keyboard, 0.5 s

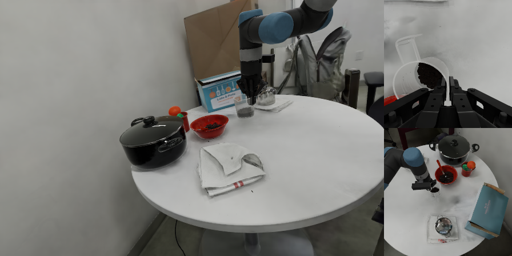R 186 245 721, -6 100 7, 61 9 -79, 4. Camera 361, -9 40 91, 98 22 0

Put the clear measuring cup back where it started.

> f17 x4
